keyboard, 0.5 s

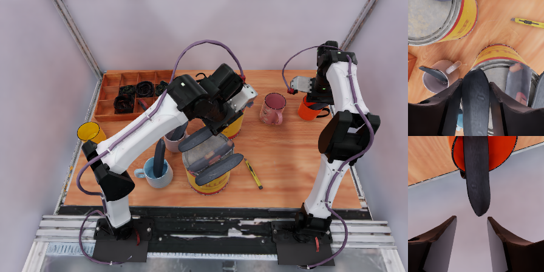R 473 687 569, 33 92 21, 16 -27 95, 40. L 34 591 387, 37 85 38, 54 14 -83, 36. Camera 854, -1 86 51, 100 2 0

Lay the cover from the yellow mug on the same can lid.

R> d1 w1 q1 x1 L> d1 s1 x36
